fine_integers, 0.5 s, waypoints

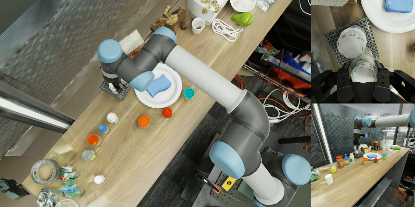R 794 188 125, 2 14 -99, -98 18 1, 43. Camera 474 315 1146, 13 -17 -98, -79 -62 0
79389,18759,12505,-19422,23252,1481,4307

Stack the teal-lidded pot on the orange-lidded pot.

79354,18755,12424,-19539,23175,1505,7591
